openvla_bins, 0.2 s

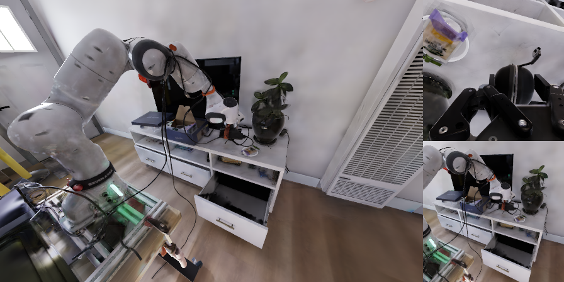R 138 -28 956, 13 48 87, -98 -9 20, 60. Camera 1121, -7 -84 -54

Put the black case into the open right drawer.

116 132 117 119 132 134 58
